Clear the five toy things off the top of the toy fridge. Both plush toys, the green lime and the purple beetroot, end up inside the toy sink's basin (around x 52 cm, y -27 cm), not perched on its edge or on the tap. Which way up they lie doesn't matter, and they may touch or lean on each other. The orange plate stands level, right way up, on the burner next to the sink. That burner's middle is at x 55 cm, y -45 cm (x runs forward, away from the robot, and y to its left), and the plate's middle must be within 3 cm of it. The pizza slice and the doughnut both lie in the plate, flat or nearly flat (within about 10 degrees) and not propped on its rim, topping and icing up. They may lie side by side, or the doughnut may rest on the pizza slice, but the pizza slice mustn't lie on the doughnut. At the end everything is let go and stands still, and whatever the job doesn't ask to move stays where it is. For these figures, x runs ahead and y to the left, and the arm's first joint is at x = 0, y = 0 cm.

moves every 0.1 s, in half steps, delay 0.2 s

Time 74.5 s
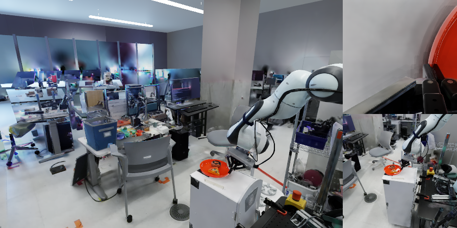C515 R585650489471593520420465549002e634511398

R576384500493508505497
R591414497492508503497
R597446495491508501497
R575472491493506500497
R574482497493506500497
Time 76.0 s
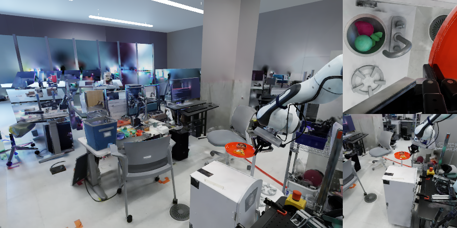C515 R626627500472593524428464559002e655504388

R573478517496500498497
R576480517494500499497
R578482521494502499497
R588486524
R574490521496502498497
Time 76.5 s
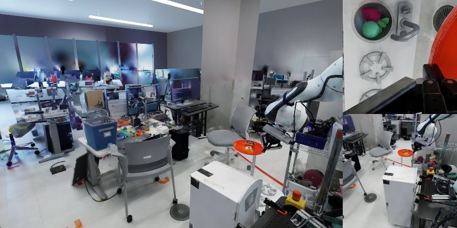C515 R641625505473593525430463562002e657504389

R576504525496502498497
R574518529494504499497
R580528534494506499497
R567526533494504499497
R560542533494506499497
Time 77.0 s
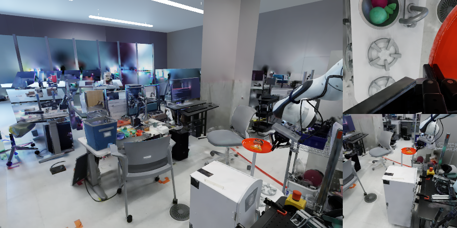C515 R656626508474593526433464564002e657505392

R551556535494506499497
R553570536494508499497
R543560533496506498497
R533570533496506498497
R523576535499506498497
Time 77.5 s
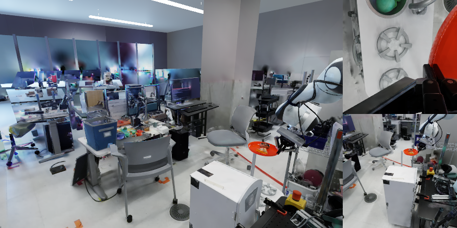C515 R665635511476593526437465569002e653509401

R519586538499506498497
R519572533
R516578533500504497497
R513582535500506497497
R510588535502508499497
